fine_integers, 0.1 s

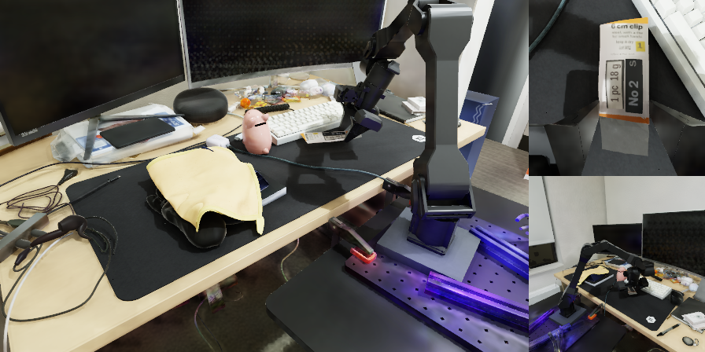R 236 307 34, -29 31 -90, 72 69 1, 53. Camera -550 -81 427, 65 55 -52, 65 -76 -1
23575,30718,3435,-10686,-25075,-2504,5281

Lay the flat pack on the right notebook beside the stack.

23967,30660,8669,-12193,-24380,-2917,4561
